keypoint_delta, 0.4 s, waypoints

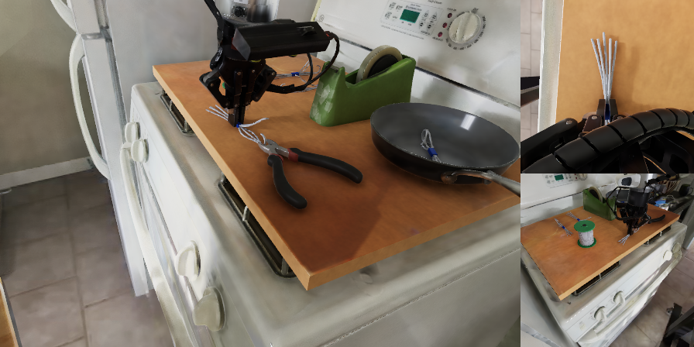R -29 257 550, -8 99 11, 82 0 57, 8. Camera 336, 3 56 83, 100 -5 0

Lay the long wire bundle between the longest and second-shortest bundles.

R502443507510501511502501495
